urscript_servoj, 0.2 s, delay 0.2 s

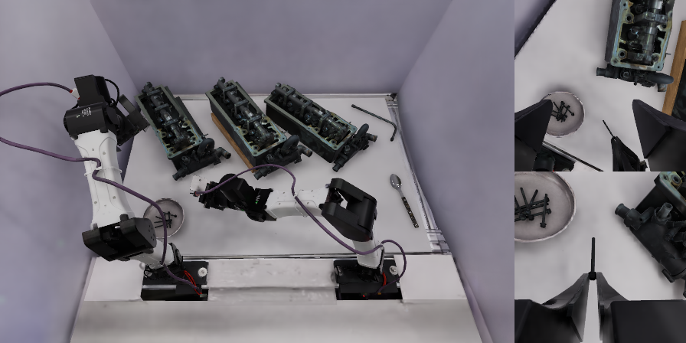R joints 68 115 72 20 0 -20, 223 214 117, 34 86 -39, 93 -23 30, 9. L joints 17 85 106 -73 -5 -25, 318 404 311, 55 26 -80, 63 -75 19, 86. Camera -169 40 963, 49 0 -87, -1 -100 -1
servoj([1.1818, 2.0022, 1.2653, 0.3413, -0.0071, -0.3449]) # right
rq_move(227) # right
servoj([0.2983, 1.4913, 1.8441, -1.2730, -0.0794, -0.4290]) # left
rq_move(2) # left

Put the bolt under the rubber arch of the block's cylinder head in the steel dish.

servoj([1.1991, 2.2068, 1.5678, 0.2257, -0.1659, -0.2060]) # right
rq_move(255) # right
